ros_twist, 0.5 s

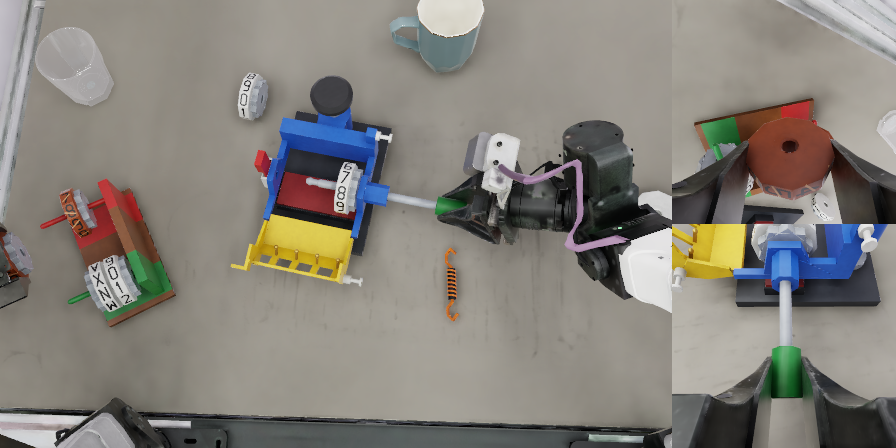R 299 -63 82, 21 92 -34, 98 -22 1, 22. L 215 459 130, 17 31 -93, 85 44 30, 62. Camera 14 6 891, 31 8 -95, 3 -100 -7

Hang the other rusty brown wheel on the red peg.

right_twist: {linear: {x: -0.001, y: 0.000, z: -0.001}, angular: {x: 0.00, y: 0.00, z: 0.00}}
right_gripper: {position: 0.018}
left_twist: {linear: {x: 0.000, y: 0.001, z: -0.014}, angular: {x: 0.00, y: 0.00, z: 0.00}}
left_gripper: {position: 0.051}
